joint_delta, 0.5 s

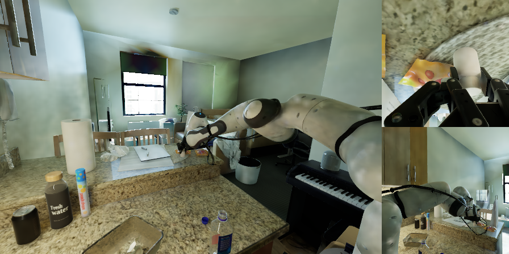R joints -17 73 29 -53 -42 153 17, 911 -3 158, 55 2 -84, -3 100 0, 33. Camera -10 465 540, 85 -49 -19, -49 -87 3

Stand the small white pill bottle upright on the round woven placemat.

R500500500504504492497467
